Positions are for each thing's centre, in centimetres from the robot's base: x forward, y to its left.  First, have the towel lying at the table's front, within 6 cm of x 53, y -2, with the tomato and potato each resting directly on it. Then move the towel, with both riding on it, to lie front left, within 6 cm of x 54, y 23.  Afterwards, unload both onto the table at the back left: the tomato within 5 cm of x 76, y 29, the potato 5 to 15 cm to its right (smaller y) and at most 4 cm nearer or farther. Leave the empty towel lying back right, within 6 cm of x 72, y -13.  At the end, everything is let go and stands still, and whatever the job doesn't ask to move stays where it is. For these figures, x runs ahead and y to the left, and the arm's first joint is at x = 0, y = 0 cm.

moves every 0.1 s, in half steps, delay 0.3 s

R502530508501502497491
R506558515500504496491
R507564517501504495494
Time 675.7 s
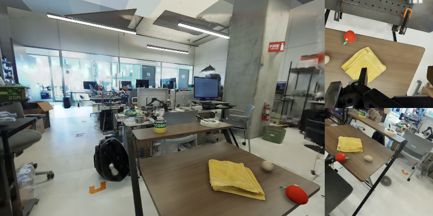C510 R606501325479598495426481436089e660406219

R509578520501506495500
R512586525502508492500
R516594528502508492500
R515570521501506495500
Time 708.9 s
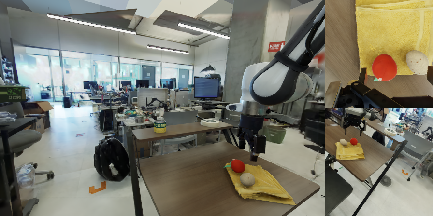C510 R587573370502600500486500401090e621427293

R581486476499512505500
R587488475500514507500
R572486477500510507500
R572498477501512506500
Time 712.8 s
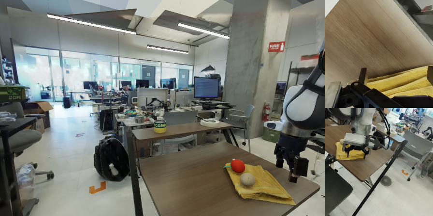C510 R622591365500600500467500405090e633432302

R473518513
R452506514
R438500513
R419498503499498498500
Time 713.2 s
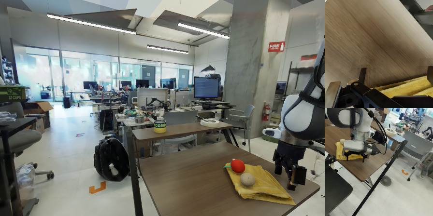C510 R622598365500600500468500405090e631437305

R405498495496496498500
R428500491
R427500487496494498500
R428500484496492498500
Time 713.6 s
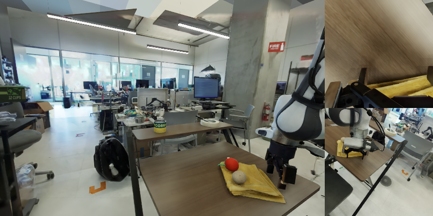C510 R613598367499600501470501405090e628439306

R445500485496494498500
R436500482495492496500
R427500478495490496500
R439502482497492495500
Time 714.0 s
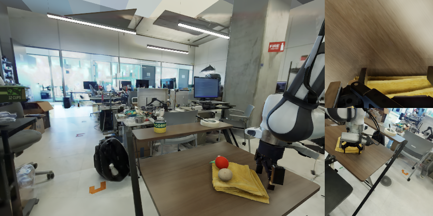C510 R603598365498600501474501403090e623439304

R431502480497492495500
R425504479497490495500
R442504483497492495500
R436504482497490495500
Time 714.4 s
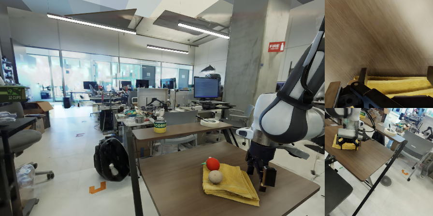C510 R591598362497600501480500402090e617439303

R429504481496488493500
R443504485496490493500
R434504483498490492500
R429504481499488494500
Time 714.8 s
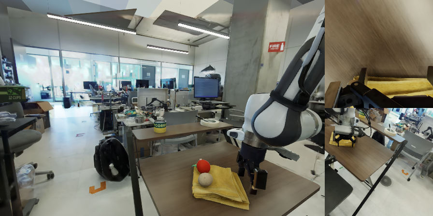C510 R580598359497600501486500401090e612440301

R443504485499490494500
R435504484498490492500
R430502483498488492500
R446502487498490492500
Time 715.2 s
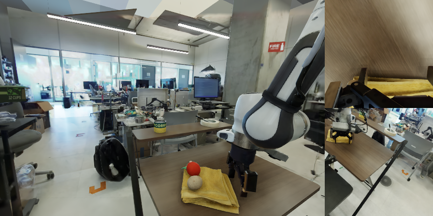C510 R569598357497600500492500400090e608441299

R446502487499492494500
R449502488499492494500
R456500491498492492500
R460498491499492491500
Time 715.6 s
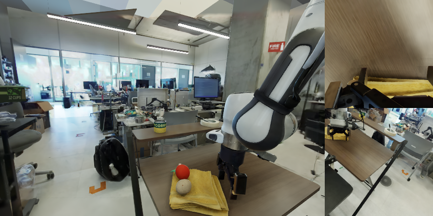C510 R559598354497600500498500400090e603443297

R482484497499496491500
R501470502500498493500
R519440505499500491500
R528408505499500491500
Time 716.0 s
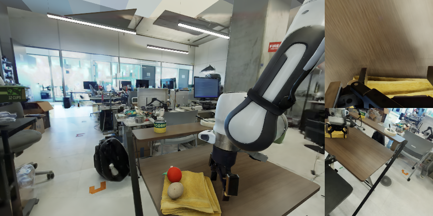C510 R551597352497600500502500400090e601444296

R529380502499500491500
R530360496499500491500
R532390488498500492500
R531428482498500492500
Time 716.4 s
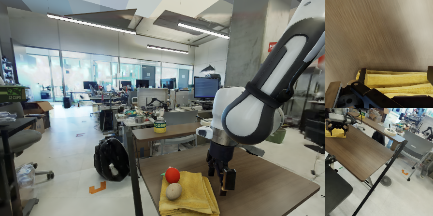C510 R550592354497600500502500400090e602441294

R532464479498500492500
R530488480498500492500
R527496482498500492500
R522494487499500494500
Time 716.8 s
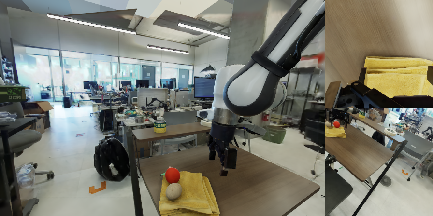C510 R550577355497600500502500400090e606432290

R518490492500500493500
R511488496
R506488499
R502492499
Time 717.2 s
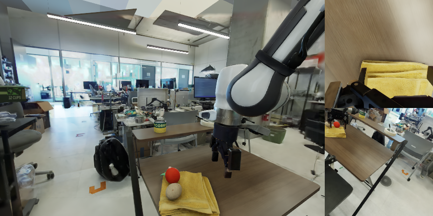C510 R553578353498600499503499400090e606431289

hold
hold
R500504500
R498504501
